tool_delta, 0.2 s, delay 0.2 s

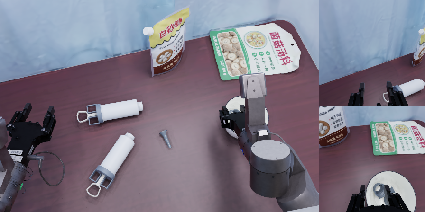R 185 744 343, -5 66 75, 100 -1 8, 38. L -263 653 299, 13 26 96, 99 0 -13, 44. Camera 846, 0 90 43, 100 0 0

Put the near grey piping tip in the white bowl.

R481443497512498489501 L500500500500500500501
